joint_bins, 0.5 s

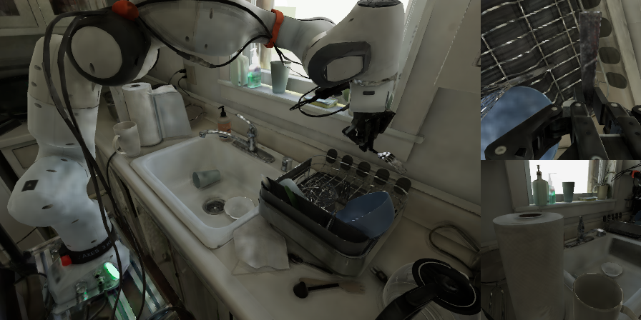R joints -29 23 -10 -83 17 123 72, 629 -423 269, 35 -5 -93, 84 -42 34, 12. Camera 4 -594 577, 58 61 -54, 73 -69 -1

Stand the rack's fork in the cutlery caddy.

97 110 130 113 201 105 105 1
